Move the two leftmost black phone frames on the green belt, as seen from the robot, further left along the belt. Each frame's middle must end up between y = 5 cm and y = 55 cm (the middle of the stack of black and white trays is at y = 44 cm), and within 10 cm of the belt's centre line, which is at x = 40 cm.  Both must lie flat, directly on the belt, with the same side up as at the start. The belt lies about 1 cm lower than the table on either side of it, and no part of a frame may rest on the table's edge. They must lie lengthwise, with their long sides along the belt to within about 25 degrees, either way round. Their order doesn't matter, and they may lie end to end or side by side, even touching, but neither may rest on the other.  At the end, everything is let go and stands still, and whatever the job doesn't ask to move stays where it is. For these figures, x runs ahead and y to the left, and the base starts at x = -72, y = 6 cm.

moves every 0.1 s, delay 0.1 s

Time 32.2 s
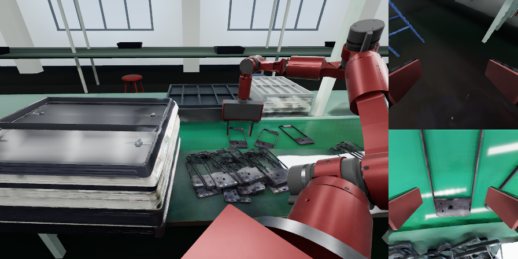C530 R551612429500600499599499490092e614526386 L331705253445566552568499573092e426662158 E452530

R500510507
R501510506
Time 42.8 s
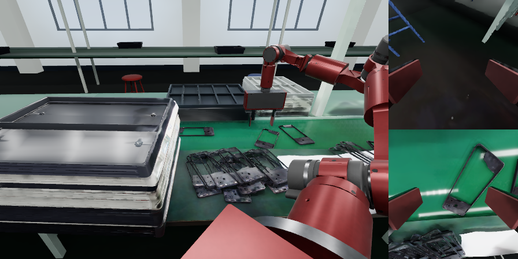C530 R577602433503600498600496492092e628535380 L331705253445566552568499573092e426662158 E452530

R513511490501518501500e517527493
R510511491501517502500e515525493
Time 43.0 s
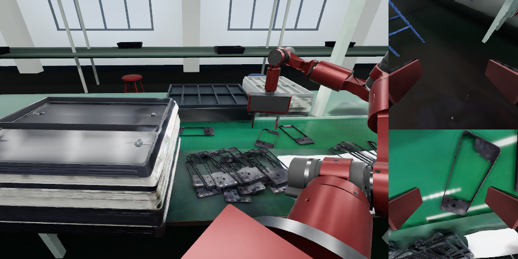C530 R580605430503600498597497476092e632541378 L331705253445566552568499573092e426662158 E452530

R508510492501515502500e512523494
R506508494500513501500e508521496
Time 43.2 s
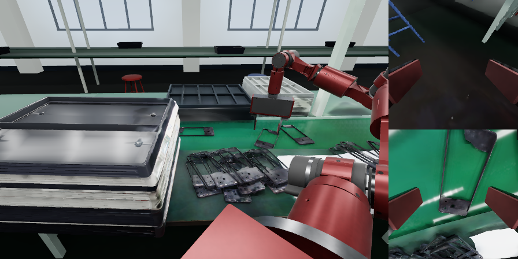C530 R582607429501600499593498464092e636546376 L331705253445566552568499573092e426662158 E452530

R504507495500511501500e506518498
R503506496501509501500e505514497
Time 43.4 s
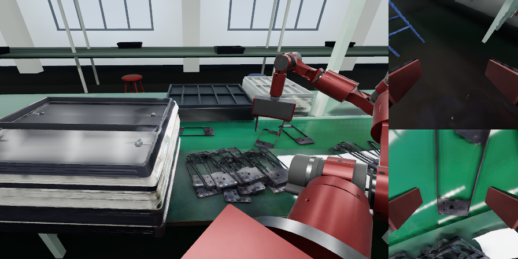C530 R583608427500600499589499455092e637551376 L331705253445566552568499573092e426662158 E452530

R501504497501506501500e503510498
R500502498500503500500e501506500
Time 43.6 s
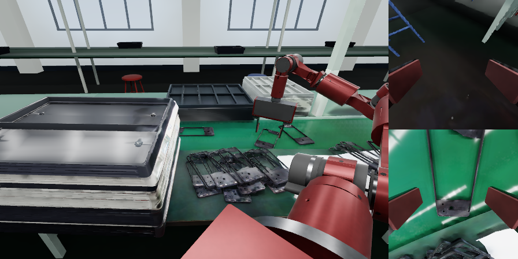C530 R584610427500600499587500450092e638553375 L331705253445566552568499573092e426662158 E452530

Re500502500
hold
